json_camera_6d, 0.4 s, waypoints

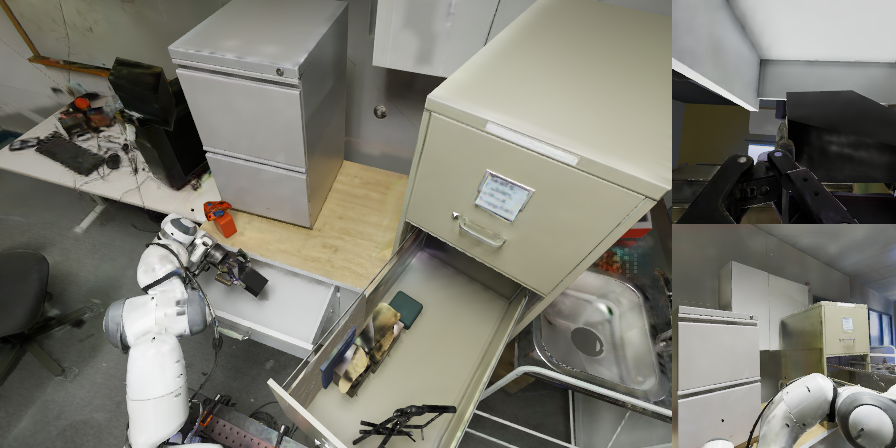R -310 195 1236, 79 60 8, 44 -66 61, 53. Camera 1110, 0 -63 -77
{"arm": {"position": [-0.310, 0.195, 1.236], "rotation": [-0.423, 0.448, 0.788, 0.439, -0.659, 0.610], "gripper": 0.053}}

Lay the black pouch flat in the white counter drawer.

{"arm": {"position": [-0.310, 0.228, 1.287], "rotation": [-0.405, 0.448, 0.797, 0.433, -0.674, 0.599], "gripper": 0.012}}
